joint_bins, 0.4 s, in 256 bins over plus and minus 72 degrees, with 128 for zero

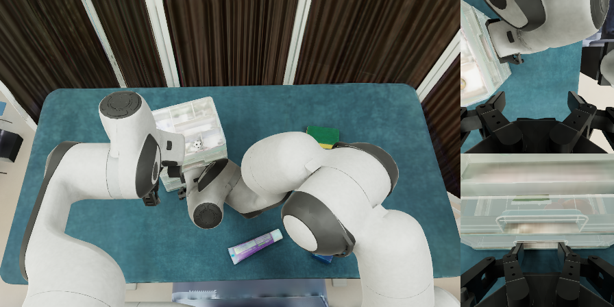R joints 31 35 14 -118 -111 156 82, 443 193 25, 58 18 -79, 31 -95 1, 48. L joints 1 -40 0 -154 1 113 44, 327 259 303, -2 1 -100, -100 -3 2, 85. Camera -15 56 1129, 46 3 -89, 2 -100 -2

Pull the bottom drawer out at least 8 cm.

128 124 129 122 124 127 133 185 128 128 128 128 128 128 128 255
